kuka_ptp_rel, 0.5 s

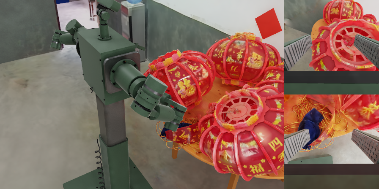R joints 142 -103 -9 86 26 -109 -81, 435 -117 221, 50 -25 -83, -9 -97 23, 85. L joints -37 -26 74 -147 3 34 -92, 532 450 444, 87 -22 -44, 1 -89 46, 85. Torso joints 349. Base. Head 0 34. Camera -421 -1139 1298, 43 71 -56, 86 -52 0

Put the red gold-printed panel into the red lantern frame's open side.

SET_base({forward 6.9, left -3.9, turn_left 0.06})
